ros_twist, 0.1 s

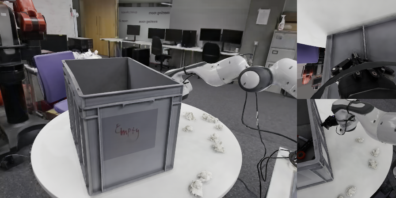R 899 37 131, 65 56 -52, -66 75 -1, 0. Camera 185 886 649, 56 -74 -37, -78 -62 5

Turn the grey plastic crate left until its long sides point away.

twist: {linear: {x: -0.052, y: -0.094, z: 0.028}, angular: {x: 0.01, y: 0.01, z: 0.02}}
gripper: {position: 0.000}
